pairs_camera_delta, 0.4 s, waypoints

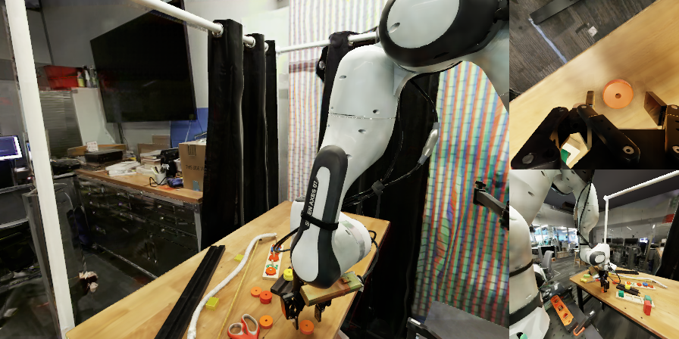R 136 396 644, 5 97 23, -94 12 -31, 58. Camera 561, -5 -97 -22

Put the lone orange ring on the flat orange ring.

position x=+0 y=+10 z=+2 rotation rx=-0.1 ry=+0.0 rz=-0.1 grip=-1
